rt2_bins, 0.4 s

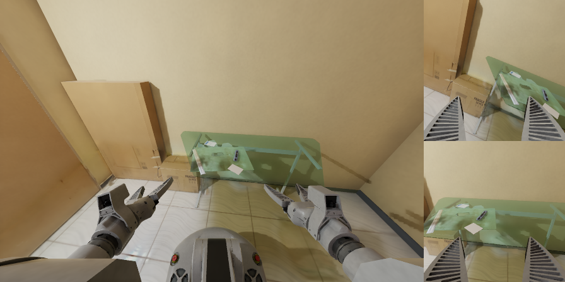R 214 -260 188, 93 1 -36, 1 -100 0, 119. L 221 250 194, 94 -2 -33, 9 -94 32, 119. Base. Camera -119 24 602, 86 0 -51, 0 -100 0

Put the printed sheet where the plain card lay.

0 128 128 128 128 128 128 3 128 128 128 128 128 128 3 144 127 128
